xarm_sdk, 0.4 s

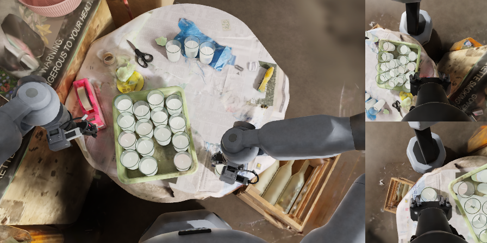R 300 -150 81, 0 0 -100, 39 92 0, 70. L 404 314 211, 0 0 -100, -25 97 0, 77. Camera 130 19 1038, 35 -3 -94, -10 -100 0
right.set_servo_cartesian([300.5, -150.5, 81.3, -179.9, 0.3, 157.3])
right.set_gripper_position(660)
left.set_servo_cartesian([403.7, 314.5, 210.8, 179.8, -0.2, -165.3])
left.set_gripper_position(733)

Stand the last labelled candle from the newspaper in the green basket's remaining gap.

right.set_servo_cartesian([299.7, -150.2, 130.3, -179.9, 0.3, 157.3])
right.set_gripper_position(491)
left.set_servo_cartesian([403.8, 314.5, 210.7, 179.8, -0.1, -165.3])
left.set_gripper_position(725)
